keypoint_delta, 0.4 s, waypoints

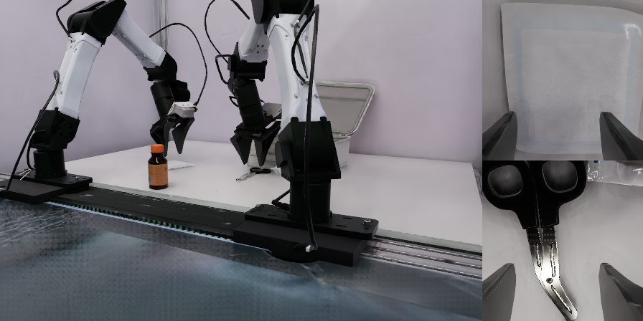R 36 189 1005, 26 92 30, 76 -1 -65, 46. L -199 192 1147, 34 88 -33, -70 1 -71, 45. Camera 237, 0 19 98, 100 0 0

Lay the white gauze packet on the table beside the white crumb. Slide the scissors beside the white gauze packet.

R500500502506499497499498502 L496497490498497493506498499
